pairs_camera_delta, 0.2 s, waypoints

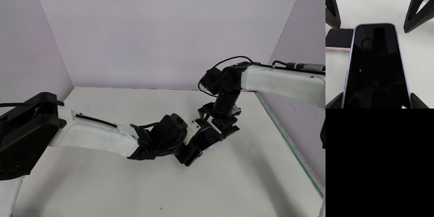R 190 79 637, -6 71 70, -52 -62 59, 95. L 109 136 614, 68 18 71, 52 57 -64, 76. Camera 594, 1 -76 -66

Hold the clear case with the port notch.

R: position x=-4 y=+15 z=+10 rotation rx=-2.1 ry=-0.2 rz=-2.3 | L: position x=+0 y=+0 z=+0 rotation rx=+0.3 ry=-0.1 rz=+0.2 grip=-41
